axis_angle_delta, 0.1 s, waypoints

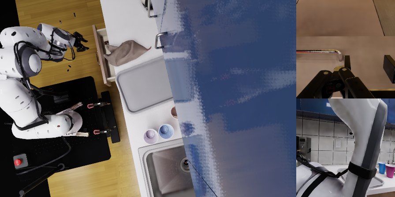R 194 519 127, 45 -2 -89, 2 100 -2, 50. Camera 515 -38 1362, 2 6 -100, 97 -23 0

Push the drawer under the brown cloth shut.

position: 1.1 1.4 -6.2; rotation: 0.18 -0.98 0.06 3.4; gripper: 5.0
